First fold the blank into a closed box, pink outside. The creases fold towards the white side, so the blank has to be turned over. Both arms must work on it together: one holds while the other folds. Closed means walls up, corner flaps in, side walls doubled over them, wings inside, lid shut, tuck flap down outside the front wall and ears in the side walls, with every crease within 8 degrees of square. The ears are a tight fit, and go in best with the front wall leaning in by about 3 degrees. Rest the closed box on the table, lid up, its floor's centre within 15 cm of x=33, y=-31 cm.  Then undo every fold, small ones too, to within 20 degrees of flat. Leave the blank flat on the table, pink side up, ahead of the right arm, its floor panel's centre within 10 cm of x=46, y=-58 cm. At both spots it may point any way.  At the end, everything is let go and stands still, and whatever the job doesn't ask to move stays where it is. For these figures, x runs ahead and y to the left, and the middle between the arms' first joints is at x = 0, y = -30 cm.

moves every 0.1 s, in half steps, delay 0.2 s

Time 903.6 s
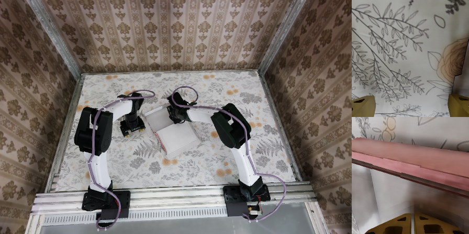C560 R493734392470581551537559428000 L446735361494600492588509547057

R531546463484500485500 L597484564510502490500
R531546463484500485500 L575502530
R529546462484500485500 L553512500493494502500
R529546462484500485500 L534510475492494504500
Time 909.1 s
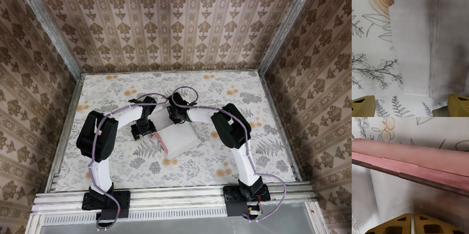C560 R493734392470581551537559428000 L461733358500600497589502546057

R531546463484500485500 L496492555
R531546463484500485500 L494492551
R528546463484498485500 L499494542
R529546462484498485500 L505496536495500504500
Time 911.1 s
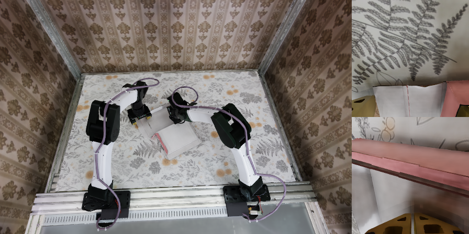C560 R493734392470581551537559428000 L454736380502600498589499545057

R529546465484500485500 L469480501
R529546462484500485500 L466480505
R528546463484500485500 L469480504501496506500
R529546465484500485500 L469480504501496506500
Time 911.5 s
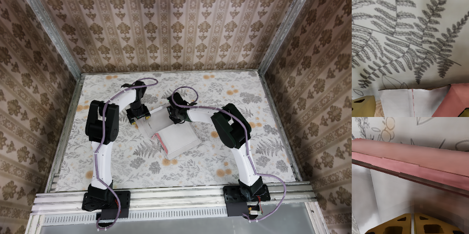C560 R493734392470581551537559428000 L453736380503600498590499544057

R531546463482500484500 L469480504501496506500
R529546465484500485500 L469480504501494506500
R528546463484498485500 L472480504502494507500
R529546462484498485500 L470480503502494507500
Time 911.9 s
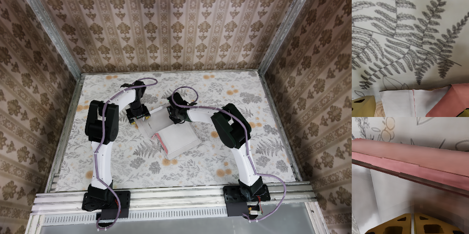C560 R493734392470581551537559428000 L453736380503600497590498543057

R528546463484498485500 L472482504502494507500
R529546462484500485500 L475482503502494507500
R529546462482500484500 L480484503502496507500
R529546462482500484500 L495486506505498504500
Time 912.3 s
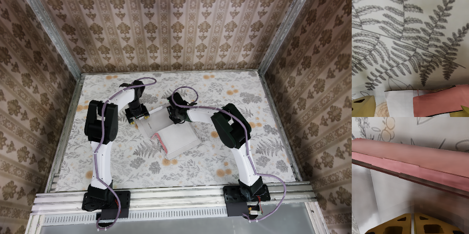C560 R493734392470581551537559428000 L451735380503600496590499544057

R529546462482498484500 L506488509507500500500
R529546462482498484500 L509490512508500499500
R529546462482500484500 L512492511507500498500
R529546462482500484500 L513494510505500496500
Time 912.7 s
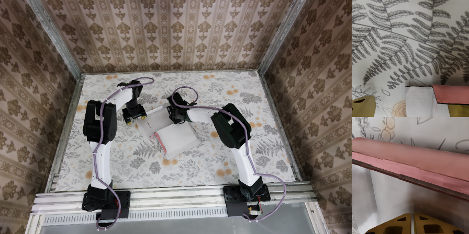C560 R493734392470581551537559428000 L447734379499600495589503545057

R529546462482500484500 L516500505502502494500
R529546465482500484500 L516500502500502493500
R531546463482500484500 L516502499499502494500
R529546462482500484500 L514502498
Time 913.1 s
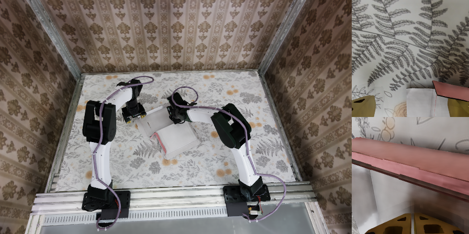C560 R493734392470581551537559428000 L447733381498600498589503546057

R529546462482498484500 L511502498
R529546462482498484500 L508502499
R528546463482500484500 L507502498
R529546462482500484500 L504504495
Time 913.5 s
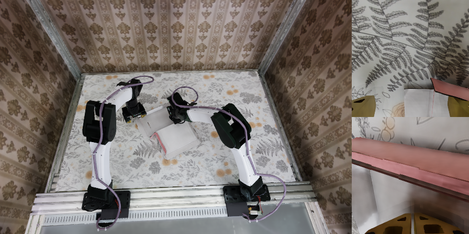C560 R493734392470581551537559428000 L448733381499600499589501546057

R529546462482500484500 L501504496
R531546463482500484500 L501504496
R531546463482500484500 L498504496
R529546462482500484500 L498504496
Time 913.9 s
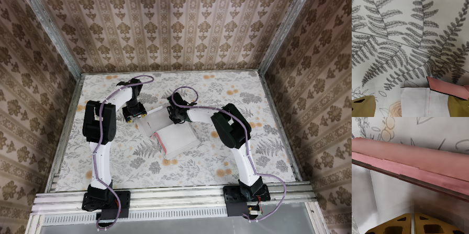C560 R493734392470581551537559428000 L448733381500600499589501546057

R529546462482498484500 L500504497
R529546462482498484500 L498504496
R528546463482500484500 L498504496
R528546463482500484500 L515498476
R529546462482500484500 L532492454
R531546463482500484500 L557480458503500490500
R529546465482500484500 L576466470511500478500
R529546465482500484500 L582458494519498469500
R529546462482498484500 L582456502522496464500
R528546463482498484500 L577478508523498460477
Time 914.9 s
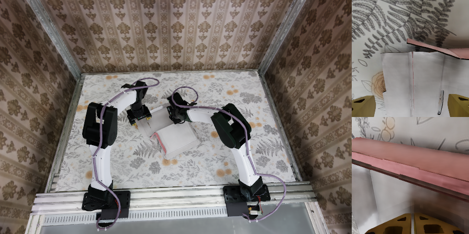C560 R493734392470581551537559428000 L456730376504600500589496545057

R528546463482498484500 L574498511523498457477
R529546462482500484500 L571514516523498452464
R528546463482500484500 L572516524527500451476
R529546462482500484500 L559522525525500461485
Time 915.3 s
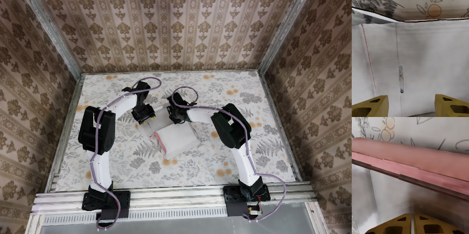C560 R493734392470581551537559428000 L466728375521597508586477545029

R528546463482500484500 L542526527521500473500
R529546462482500484500 L529520525518502483492
R531546463482500484500 L520520517513502490494
R531546463482500484500 L514528508508502493500
